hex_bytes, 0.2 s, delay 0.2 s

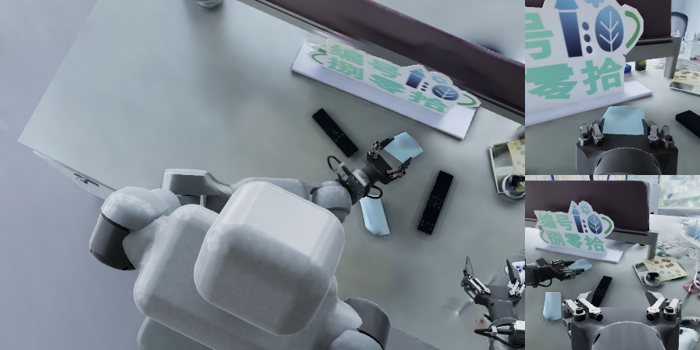R 498 1452 123, 5 57 82, 100 3 -8, 89. L 363 1641 428, 71 37 60, 65 0 -76, 64. Camera 1671, 0 98 21, 100 0 0

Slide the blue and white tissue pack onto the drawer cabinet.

80080080080080080000083C7F57D88037FC7FBBF0
